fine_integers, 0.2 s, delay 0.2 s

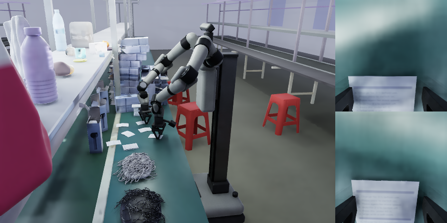R 434 -114 12, 0 0 -100, -28 96 0, 61. L 361 141 12, 0 0 -100, 37 93 0, 62. Base. Camera 522 1664 733, -13 -93 -34, -99 14 0
43404,-11433,1190,-4488,31059,34,6119,36147,14101,1192,-5894,-30819,-44,6168,0,0,0

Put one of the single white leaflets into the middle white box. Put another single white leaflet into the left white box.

43372,-11610,1029,-4501,31045,40,4710,36184,13877,1165,-5870,-30851,42,4699,0,0,-3
